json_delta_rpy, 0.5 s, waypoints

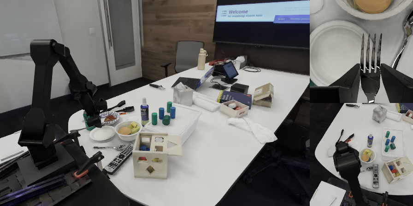R 300 183 107, 26 -14 -95, -46 -89 0, 21. Camera -63 -586 617, 64 63 -44, 70 -72 -1

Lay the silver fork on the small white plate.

{"arm": {"position": {"x": 85.4, "y": 36.0, "z": -51.2}, "rotation": {"roll": -0.1, "pitch": -0.1, "yaw": 1.2}, "grip": 0.00}}
